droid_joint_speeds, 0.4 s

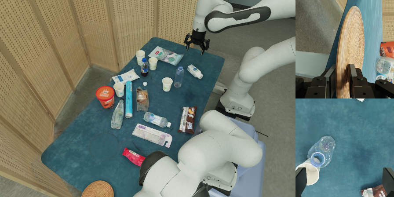R joints 0 -41 0 -154 0 113 46, 326 -254 312, -1 0 -100, -100 2 1, 85. L joints 67 60 8 -83 -61 88 15, 361 712 17, 65 -67 -35, 25 -25 94, 13. Camera 106 699 997, 32 -55 -78, -86 -50 0

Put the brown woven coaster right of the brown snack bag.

[0.00, 0.00, 0.00, 0.00, 0.00, 0.00, 0.00, 0.00, -0.02, -0.17, 0.01, -0.13, 0.01, -0.02, -0.03, 1.00]
